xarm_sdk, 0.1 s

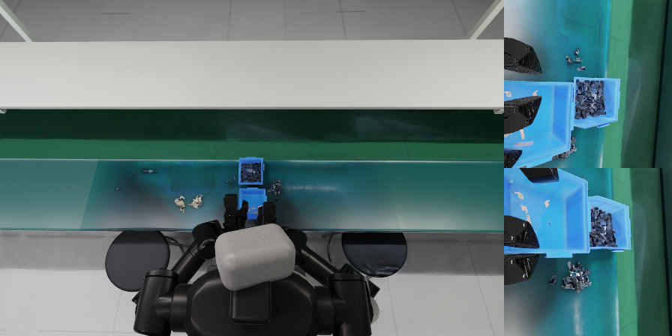R 382 -42 89, 71 4 -70, 0 -100 -5, 5. L 399 69 117, 71 -6 -70, -1 -100 8, 28. Camera 33 -15 1297, 41 2 -91, 1 -100 -2
right.set_servo_cartesian([382.0, -41.9, 88.9, -175.5, -45.3, -3.3])
right.set_gripper_position(44)
left.set_servo_cartesian([399.2, 69.3, 117.4, 173.2, -45.3, 4.3])
left.set_gripper_position(256)

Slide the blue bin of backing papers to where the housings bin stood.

right.set_servo_cartesian([382.0, -42.0, 88.9, -175.4, -45.3, -3.2])
right.set_gripper_position(0)
left.set_servo_cartesian([397.4, 71.3, 95.0, 173.6, -45.0, 3.9])
left.set_gripper_position(259)
